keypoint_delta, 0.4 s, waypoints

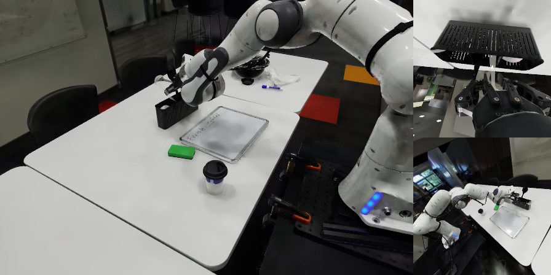R -176 515 1085, -57 63 52, -60 11 -79, 36. Camera 663, 0 59 81, 100 1 0

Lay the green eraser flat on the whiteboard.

R524478470502501502497502495
